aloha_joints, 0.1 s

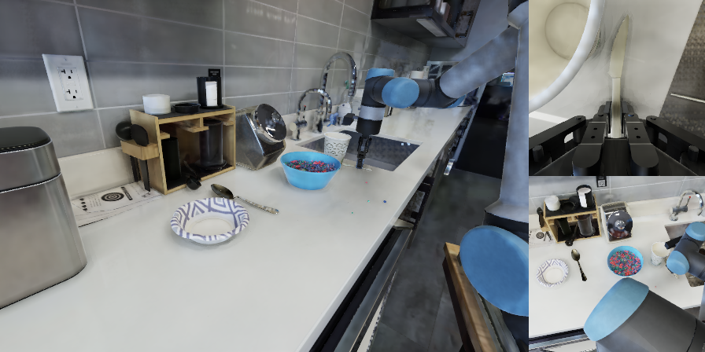R joints -241 -72 105 -123 -90 -61, 387 -429 173, 0 0 -100, -1 -100 0, 10. Camera 363 477 476, 36 -84 -41, -91 -41 5
[-4.213, -1.249, 1.831, -2.154, -1.569, -1.063, 0.12]

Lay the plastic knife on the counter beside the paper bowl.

[-4.247, -1.311, 1.839, -2.100, -1.569, -1.097, 0.00]
